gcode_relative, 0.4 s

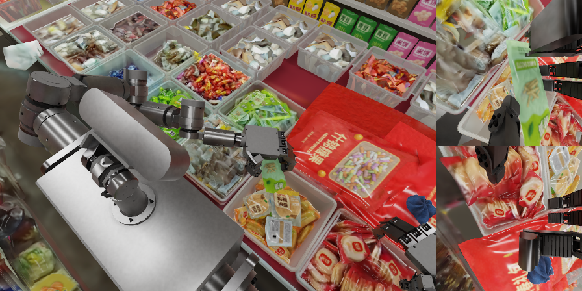R 400 -477 250, -2 0 -100, -80 -60 2, 103, tips -59 -38 150, -92 -154 147, -69 -176 144, -6 -90 65. L 390 -44 246, -18 -8 -98, 91 -40 -14, 53, tips -56 84 126, -74 155 130, -43 164 129, -11 105 33. Camera -22 -199 1009, 40 37 -84, 67 -74 0

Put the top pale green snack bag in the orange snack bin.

T1 G91 G1 X0.0 Y0.0 Z0.0 A0.0 B0.0 C0.0 S104.7
T2 G91 G1 X-57.5 Y-44.3 Z-58.0 A-3.4 B1.6 C-7.1 S38.0
T2 M100 (thumb) -0.1 0.8 -0.9
